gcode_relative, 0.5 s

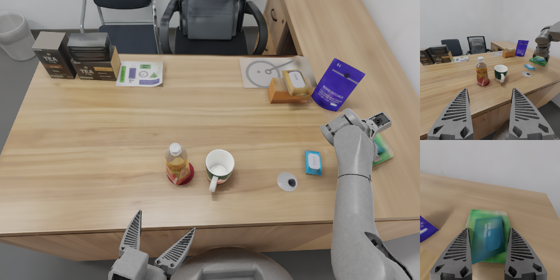R 584 -460 39, 23 -69 -69, -95 -32 1, 111. L 316 206 169, 80 -29 -53, -34 -94 0, 119. Camera 183 145 773, 51 -8 -86, -6 -100 6

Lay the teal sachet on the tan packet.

T1 G91 G1 X0.3 Y0.0 Z0.0 A-0.1 B-0.2 C-0.5 S60.1
T2 G91 G1 X0.0 Y0.0 Z0.0 A0.0 B0.0 C0.0 S120.0
